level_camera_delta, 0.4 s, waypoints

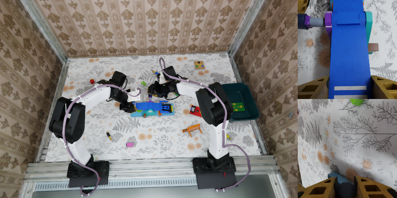R -12 874 537, -71 68 18, 69 72 1, 21. L -95 856 447, 55 83 2, 4 0 -100, 43. Camera 939, -2 87 49, 100 2 0

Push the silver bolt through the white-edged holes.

R498503503497497499497 L500500500500499501486
